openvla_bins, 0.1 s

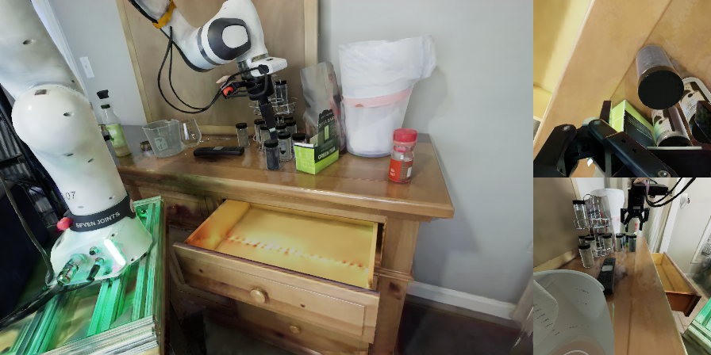R 20 -129 776, 27 86 43, -8 -42 90, 78. Camera 352, -10 -89 -45

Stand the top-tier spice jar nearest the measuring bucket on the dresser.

126 105 125 132 137 133 229
